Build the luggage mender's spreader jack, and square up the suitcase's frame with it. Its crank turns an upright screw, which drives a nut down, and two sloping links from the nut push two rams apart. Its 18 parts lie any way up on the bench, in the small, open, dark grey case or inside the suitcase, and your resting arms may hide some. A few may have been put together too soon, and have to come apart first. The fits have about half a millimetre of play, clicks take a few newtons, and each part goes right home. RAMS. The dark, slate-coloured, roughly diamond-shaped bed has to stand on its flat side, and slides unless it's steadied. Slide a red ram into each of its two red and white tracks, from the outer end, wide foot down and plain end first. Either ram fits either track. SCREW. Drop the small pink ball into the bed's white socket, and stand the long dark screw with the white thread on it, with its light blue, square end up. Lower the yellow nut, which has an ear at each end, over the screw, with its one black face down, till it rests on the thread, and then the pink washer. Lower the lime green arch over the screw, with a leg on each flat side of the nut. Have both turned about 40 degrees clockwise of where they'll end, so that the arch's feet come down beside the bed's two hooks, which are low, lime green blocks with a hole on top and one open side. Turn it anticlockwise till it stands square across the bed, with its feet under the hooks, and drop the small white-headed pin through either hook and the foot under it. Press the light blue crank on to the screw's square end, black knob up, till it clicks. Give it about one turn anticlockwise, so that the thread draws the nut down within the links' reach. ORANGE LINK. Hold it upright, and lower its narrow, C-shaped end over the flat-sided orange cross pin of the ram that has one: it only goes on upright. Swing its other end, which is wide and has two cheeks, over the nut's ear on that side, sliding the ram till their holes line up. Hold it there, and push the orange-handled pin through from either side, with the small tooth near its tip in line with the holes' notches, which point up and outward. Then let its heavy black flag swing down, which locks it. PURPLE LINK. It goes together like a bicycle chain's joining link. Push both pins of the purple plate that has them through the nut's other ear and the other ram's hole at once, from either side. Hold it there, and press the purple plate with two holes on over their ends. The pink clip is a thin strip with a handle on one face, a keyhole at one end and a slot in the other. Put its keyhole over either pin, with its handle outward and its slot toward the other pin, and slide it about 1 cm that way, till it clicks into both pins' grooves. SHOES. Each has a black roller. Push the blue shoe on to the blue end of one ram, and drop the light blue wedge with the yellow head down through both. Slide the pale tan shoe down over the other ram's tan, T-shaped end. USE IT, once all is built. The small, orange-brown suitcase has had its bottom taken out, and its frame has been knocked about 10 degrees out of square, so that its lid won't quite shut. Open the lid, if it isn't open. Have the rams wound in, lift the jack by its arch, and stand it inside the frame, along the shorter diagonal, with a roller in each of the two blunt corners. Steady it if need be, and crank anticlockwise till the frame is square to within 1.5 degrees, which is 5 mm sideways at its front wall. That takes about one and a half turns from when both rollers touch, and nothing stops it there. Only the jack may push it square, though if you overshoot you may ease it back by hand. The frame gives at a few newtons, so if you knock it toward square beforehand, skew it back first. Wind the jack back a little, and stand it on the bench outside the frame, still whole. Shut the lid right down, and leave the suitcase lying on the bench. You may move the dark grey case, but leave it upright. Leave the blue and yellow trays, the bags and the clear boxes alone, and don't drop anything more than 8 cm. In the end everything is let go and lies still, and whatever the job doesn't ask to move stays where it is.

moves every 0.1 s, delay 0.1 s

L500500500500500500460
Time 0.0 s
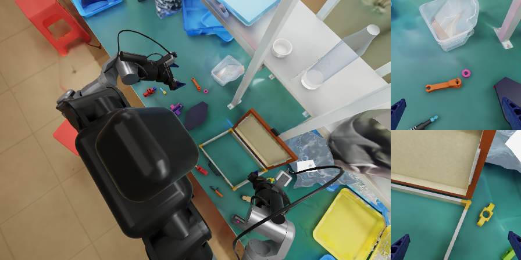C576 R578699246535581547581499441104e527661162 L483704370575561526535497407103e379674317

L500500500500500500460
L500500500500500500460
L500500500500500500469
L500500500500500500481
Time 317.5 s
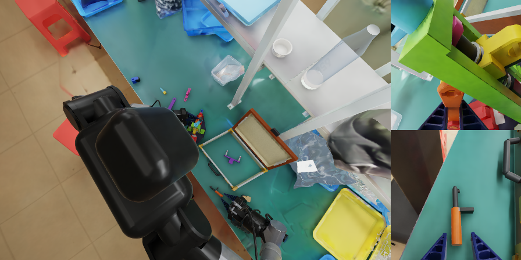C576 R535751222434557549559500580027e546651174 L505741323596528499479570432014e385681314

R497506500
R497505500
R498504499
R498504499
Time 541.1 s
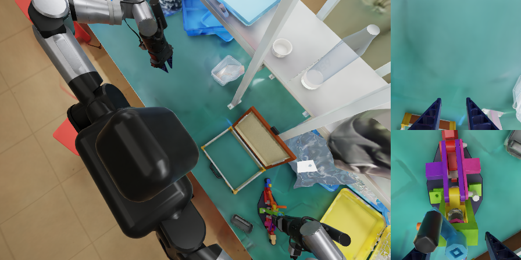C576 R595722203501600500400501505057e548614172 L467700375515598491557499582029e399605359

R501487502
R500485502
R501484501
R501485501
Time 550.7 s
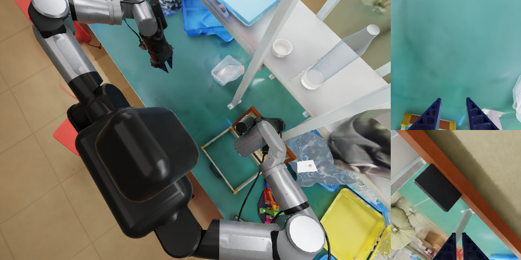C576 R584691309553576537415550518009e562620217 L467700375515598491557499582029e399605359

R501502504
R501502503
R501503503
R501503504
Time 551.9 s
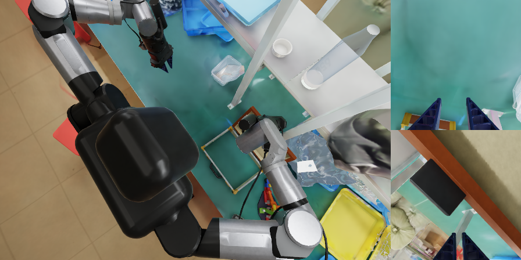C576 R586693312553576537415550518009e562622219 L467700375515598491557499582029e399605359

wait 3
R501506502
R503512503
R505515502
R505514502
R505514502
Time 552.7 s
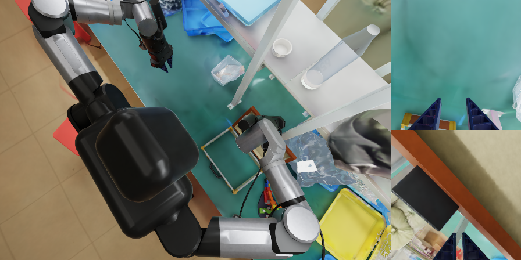C576 R587698313553576538415550517009e562624220 L467700375515598491557499582029e399605359

R503509501
R497504495
R490502491
R487503489498500501500
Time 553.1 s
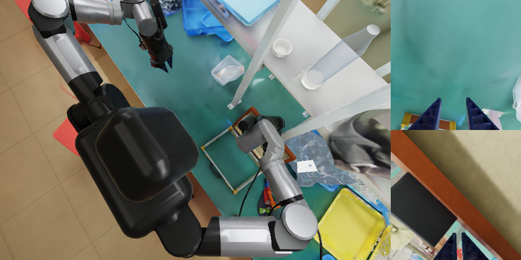C576 R587698313553575539416550518008e562625220 L467700375515598491557499582029e399605359

R486504488497500502500
R489505490498500502500
R488506489498500503500
R486505488497500503500
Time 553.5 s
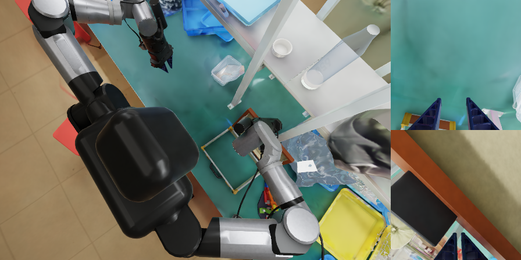C576 R583697311553576538415550517007e562624218 L467700375515598491557499582029e399605359

R484505486496500504500
R484506486496500504500
R484506486497500504500
R487506488497501504500
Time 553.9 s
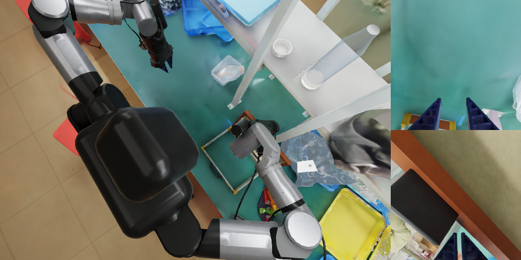C576 R579696308550578537414548516007e562622217 L467700375515598491557499582029e399605359

R487506488496501504500
R486506487496500505500
R484506487496500505500
R485505487496500505500
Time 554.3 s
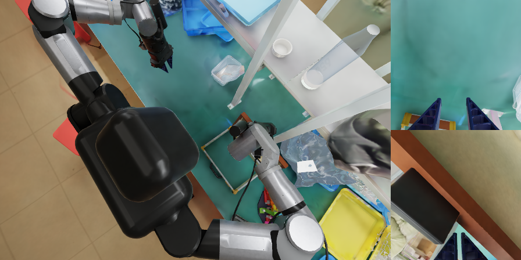C576 R574696304547582534412544515007e562621216 L467700375515598491557499582029e399605359

R485504487496500505500
R492500491497500503500
R492498493498500502500
R491497492498500502500
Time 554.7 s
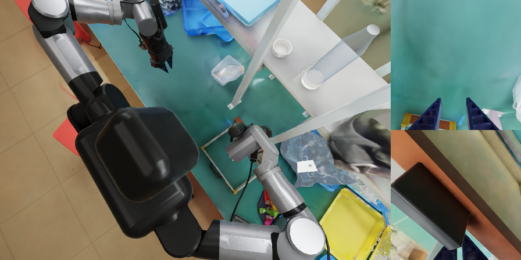C576 R569698300542586530409540513008e562620215 L467700375515598491557499582029e399605359

R489498492497500503500
R489497492497500504500
R489497492498500504500
R493497494
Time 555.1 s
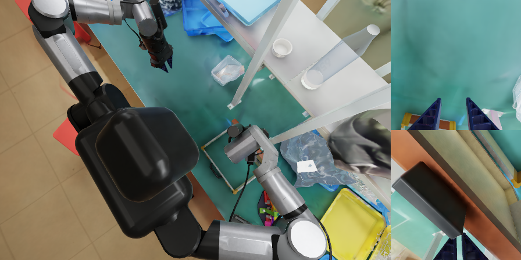C576 R564698297537589526407535511008e562619214 L467700375515598491557499582029e399605359

R492499494498500502500
R490499492497500503500
R489499492497500503500
R489499492498500503500
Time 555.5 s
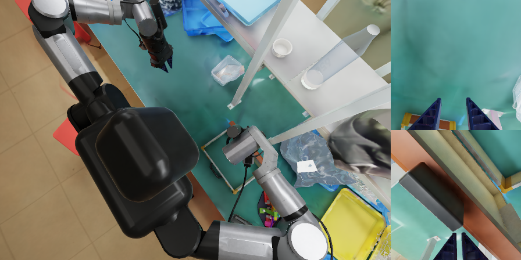C576 R560698294533592523406532510008e562618214 L467700375515598491557499582029e399605359

R489499492498500504500e500503497
R493499494498501503500
R493501494498501502500
R490502493498500503500
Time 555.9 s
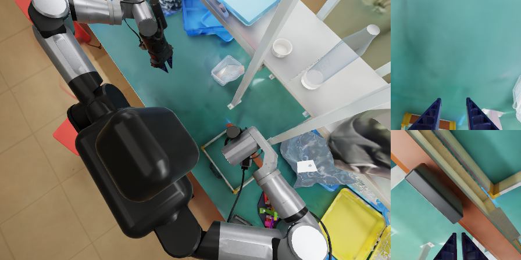C576 R556699291529593520405528510008e562618213 L467700375515598491557499582029e399605359

R488503492497499504500
R489503491497500504500
R489503491498500504500
R492501494498500503500
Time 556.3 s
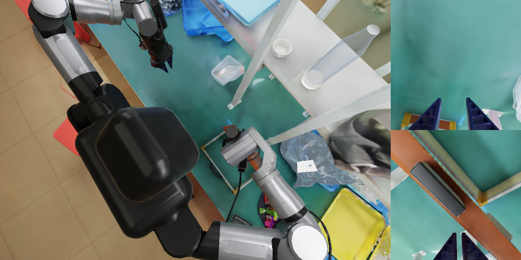C576 R551700287524596516403523508008e562619213 L467700375515598491557499582029e399605359

R493502495498500503500
R491504494498500503500
R489506493497500504500
R488506492497500504500
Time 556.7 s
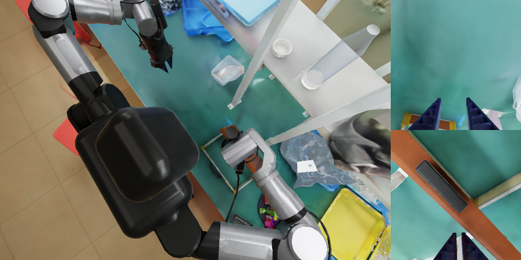C576 R547702285519597513402518508008e562619213 L467700375515598491557499582029e399605359

R490506492497500504500
R493505493498500503500
R493506494498500503500
R491507493497500504500
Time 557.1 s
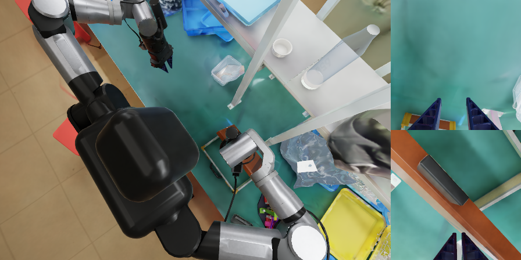C576 R544704282514598510401514507008e562620213 L467700375515598491557499582029e399605359

R490509492496500504500
R490509493497500504500
R490509492497500504500
R493506495498500503500
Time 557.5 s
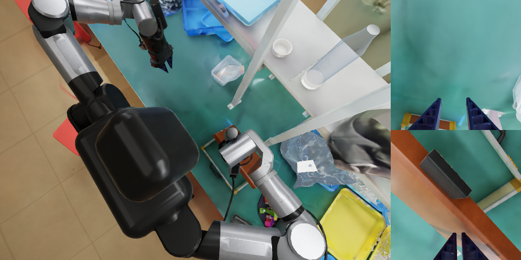C576 R540708279509599506401508507008e562622213 L467700375515598491557499582029e399605359

R493507495498500502500
R492508494498500503500
R491510493498500503500
R491510493498500503500
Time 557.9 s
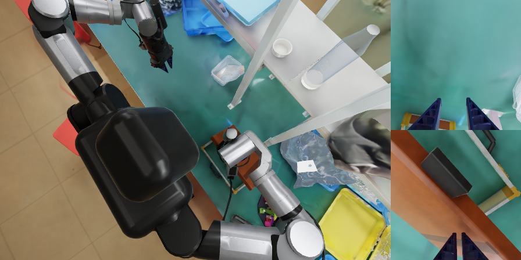C576 R537711277505600503400505506008e563623213 L467700375515598491557499582029e399605359

R490510493498500503500
R493507495
R494508496
R493510495499500501500
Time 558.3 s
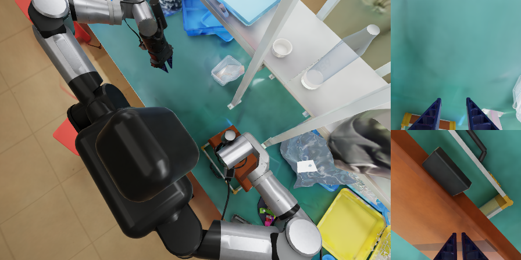C576 R534714275503600502400503507008e563626213 L467700375515598491557499582029e399605359

R491512494
R492512494
R492512494
R494508495
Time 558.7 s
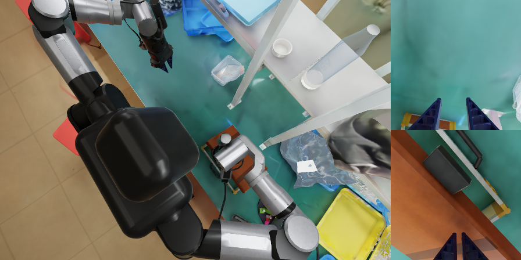C576 R531719273502600501400502507008e563628214 L467700375515598491557499582029e399605359

R495509496
R495511497
R493513495
R493513495
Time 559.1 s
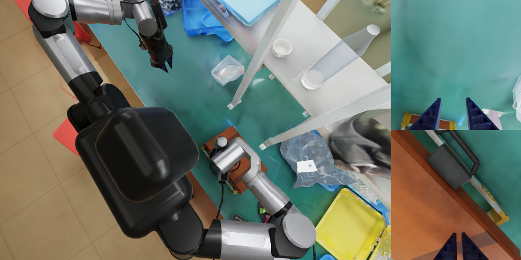C576 R529723271502600501400502507008e562631214 L467700375515598491557499582029e399605359

R493513495
R495509497
R496508497
R497509498
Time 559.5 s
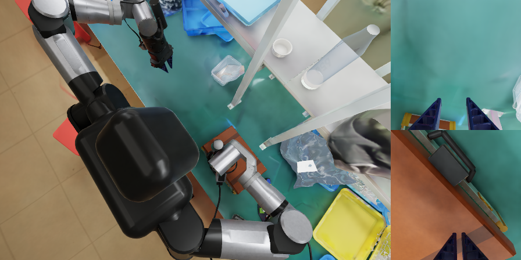C576 R527727270502600501400502506008e562634214 L467700375515598491557499582029e399605359

R496510497e498513498
R497509497e498513497
R497507498
R499504500
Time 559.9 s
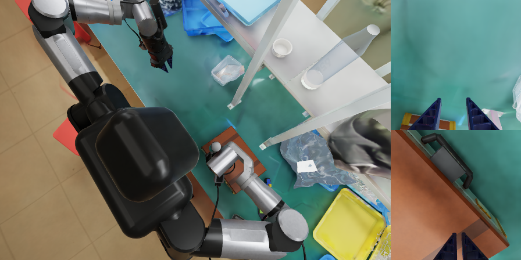C576 R526731269501600501400501506008e562638213 L467700375515598491557499582029e399605359

R500505499
R500506498
R498506498
R499505499
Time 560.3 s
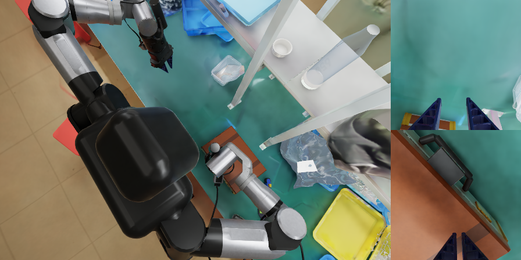C576 R525733268502600501400502506008e561640213 L467700375515598491557499582029e399605359

R499505499e498510497
R499505500e498511496
R499503501
R501502501
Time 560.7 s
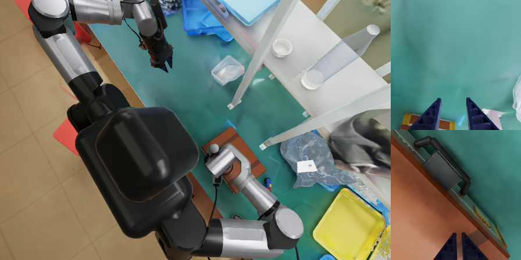C576 R524735268501600500400501506008e561643213 L467700375515598491557499582029e399605359

R501503500
R500503500
R499504499
R500504499
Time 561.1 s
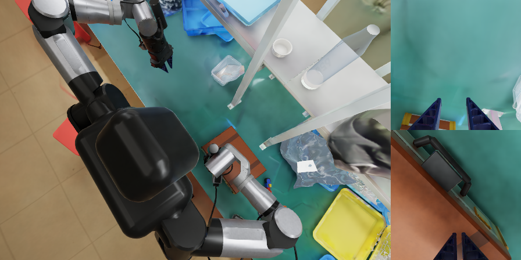C576 R524736268502600501400502506008e560644212 L467700375515598491557499582029e399605359

R500504499e498509496
R500504500e497510496
R499503500
R500503500
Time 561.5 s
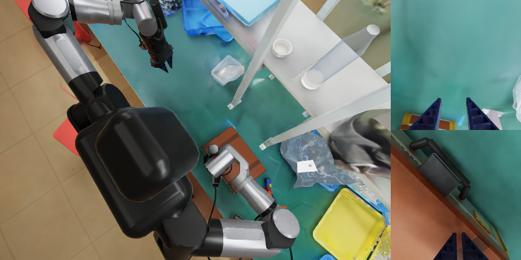C576 R524738268501600500400501506008e560646211 L467700375515598491557499582029e399605359

hold
hold
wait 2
R501494499
R502488497
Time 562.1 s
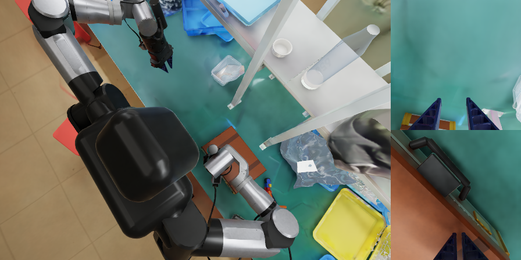C576 R524738267501600500400501506008e560646211 L467700375515598491557499582029e399605359

R503484497
R503484498
R503484498
R503487499
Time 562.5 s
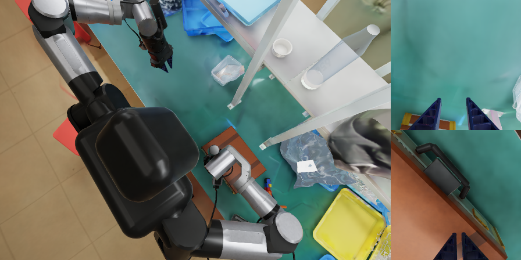C576 R524732266501600500400501506008e561643209 L467700375515598491557499582029e399605359

R502488498
R502486497e500497493
R503484497e500496493
R502484498
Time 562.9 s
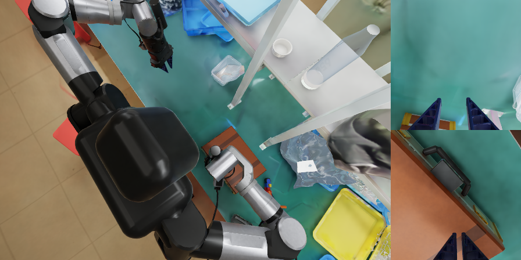C576 R525727265501600500400501507008e561640208 L467700375515598491557499582029e399605359

R503485498
R503487499
R503487498
R502486497
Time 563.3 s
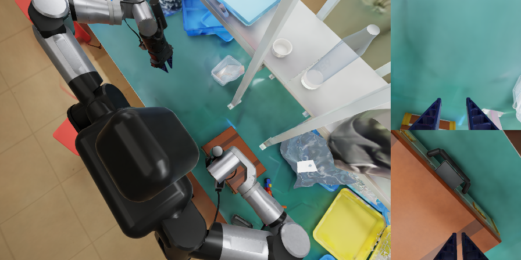C576 R525722263501600500400501507008e562637206 L467700375515598491557499582029e399605359

R503485497
R503484497
R503484498
R503487499
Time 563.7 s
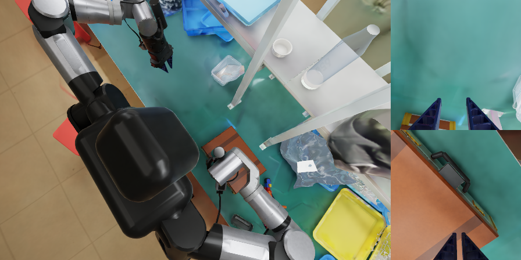C576 R526716262501600500400501507008e562634204 L467700375515598491557499582029e399605359

R502493500
R501497500
hold
hold
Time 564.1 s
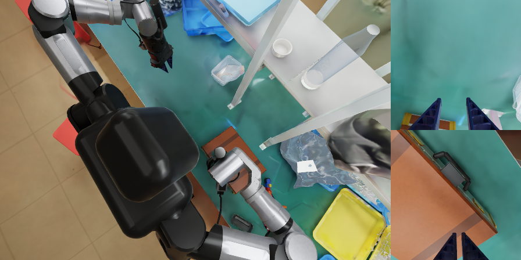C576 R526715262501600500400501506008e562632203 L467700375515598491557499582029e399605359

hold
hold
hold
hold
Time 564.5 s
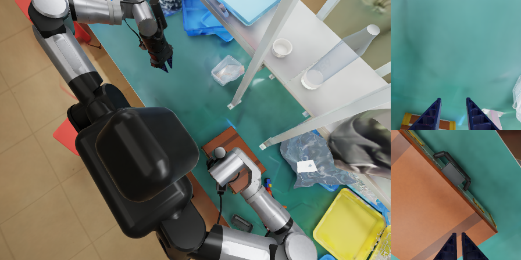C576 R527715262502600500400502506008e562632203 L467700375515598491557499582029e399605359

hold
hold
hold
hold
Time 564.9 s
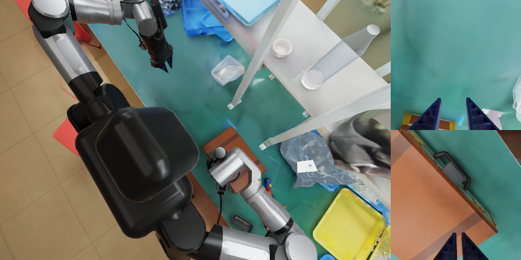C576 R527715262502600500400502506008e562632203 L467700375515598491557499582029e399605359

hold
hold
hold
hold
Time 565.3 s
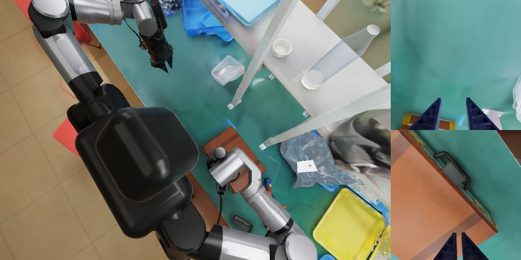C576 R527715262502600500400502506008e562632203 L467700375515598491557499582029e399605359

done
